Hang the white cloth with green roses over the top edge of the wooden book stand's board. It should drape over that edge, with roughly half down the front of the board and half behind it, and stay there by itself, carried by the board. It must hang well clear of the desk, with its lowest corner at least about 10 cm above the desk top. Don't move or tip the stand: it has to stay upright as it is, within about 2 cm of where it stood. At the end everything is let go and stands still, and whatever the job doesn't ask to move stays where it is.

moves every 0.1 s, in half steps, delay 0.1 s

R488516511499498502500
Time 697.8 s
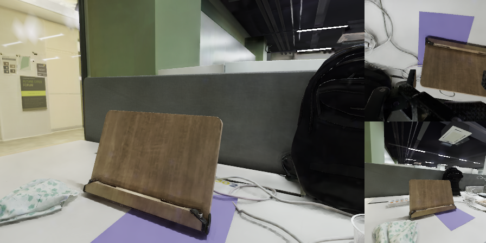C508 R486461323516596524406507532089e390416224

R477530525498496506500
R455558548495494509500
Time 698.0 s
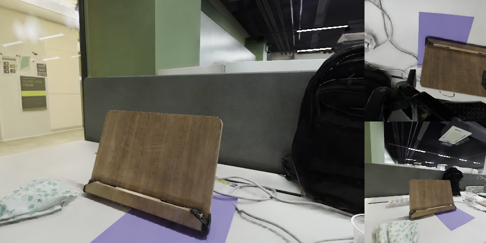C508 R486462323515596524405507532089e391416224

R437578570495492512500
R422600591494490516492
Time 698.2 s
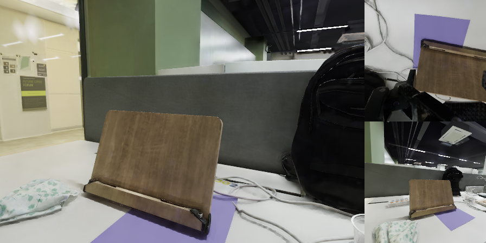C508 R483466326512597523405505529089e392415224

R413614602495488519492
R409622606493488520490
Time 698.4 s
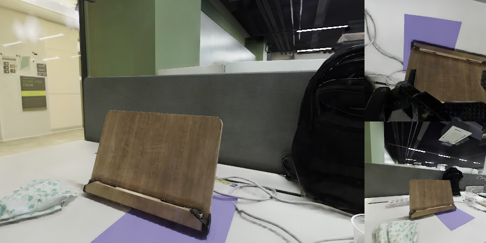C508 R475475334506598521403501525080e395413226

R408626608492490519500
R408626608492490519493
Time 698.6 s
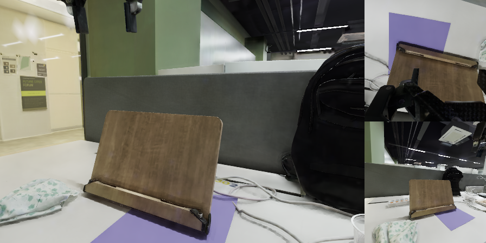C508 R467485341500598519402496521077e400409229

R408626608492490519500
R408626608491490521492
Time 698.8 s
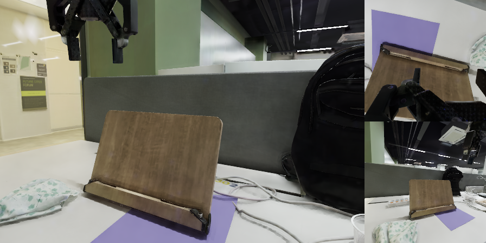C508 R460494349494598517402491517073e405405235

R411626608491490521500
R412626609489490519493
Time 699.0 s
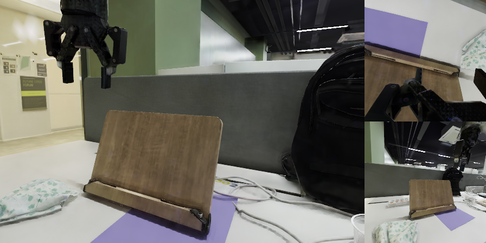C508 R452503356488598515402486514069e411401243

R414628610489488519500
R415628614489486519493
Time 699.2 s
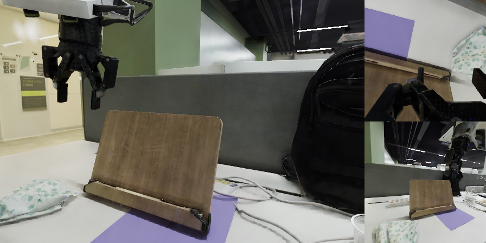C508 R446511361484598513402483513067e415398251

R417628618490484518500
R420630621489482522491
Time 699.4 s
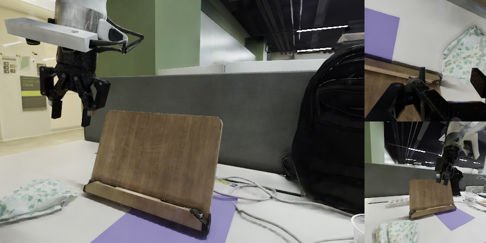C508 R437522369477597509403476509061e419396267

R420634621487478525494
R428638617490484518495
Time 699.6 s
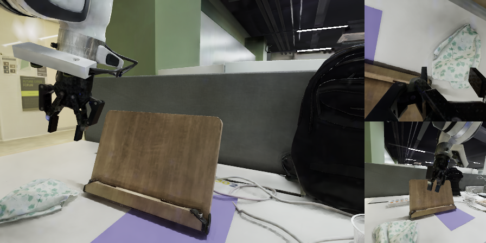C508 R431528374472596506404472507058e420397278

R437642614495490509500
R450636594497494503500
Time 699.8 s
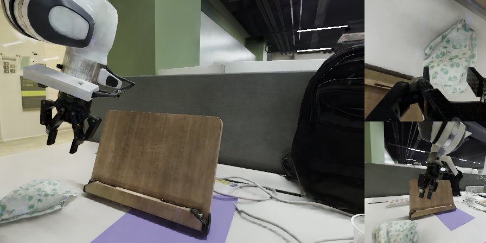C508 R425538382467594502406467504055e420399293

R460626576
R474600559
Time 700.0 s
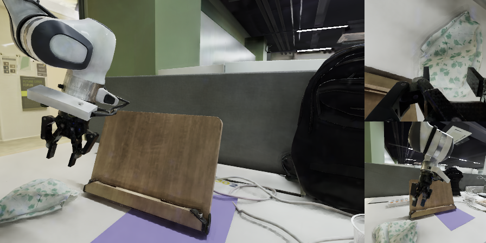C508 R420551388466594500406466503055e419405308

R484576547
R493544536
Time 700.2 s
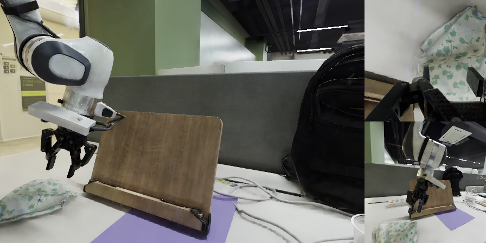C508 R419556390467594499406467503055e418408314

R497520529
R501502524506500502500
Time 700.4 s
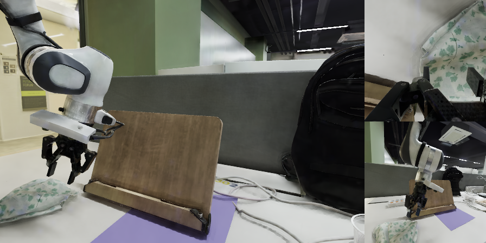C508 R418561391467594498406467503055e418411318

R501496521507500501500
R502494517
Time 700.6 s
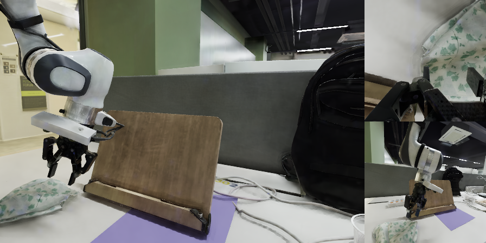C508 R418561392466594499406466503055e418411318

R501496511
R501498506
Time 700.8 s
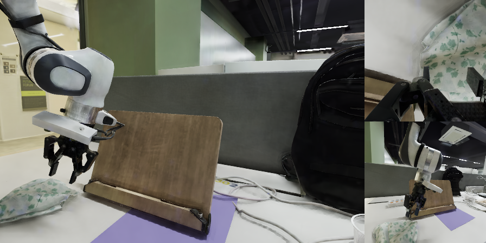C508 R418560393466594500406466502055e418411318

hold
hold
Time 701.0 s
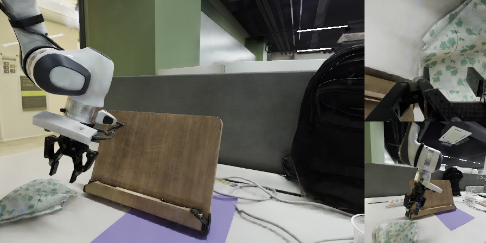C508 R418560394466594501406466502055e418411318

hold
hold
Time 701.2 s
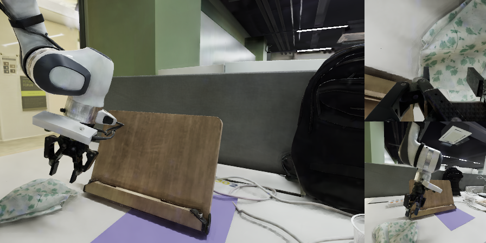C508 R418560394466594501406466502055e418411318

hold
hold
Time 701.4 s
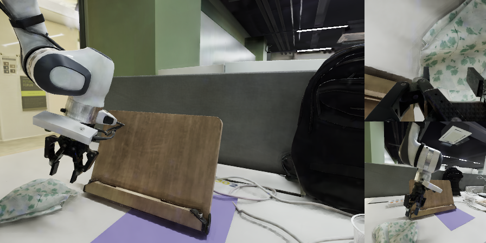C508 R418560394466594501406466502055e418411318

hold
R502514501
R503526503
R506548505499502502500
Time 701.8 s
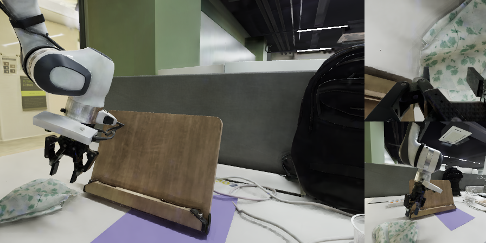C508 R418561394466594502406466502055e418411319

R509566508
R509570510
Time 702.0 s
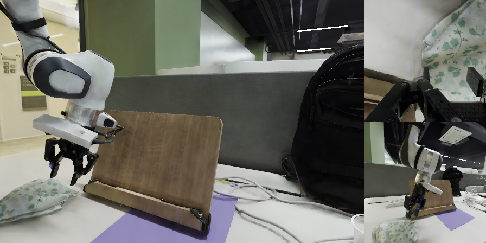C508 R418564394466594502406466503055e419413321

R508566512
R505554512
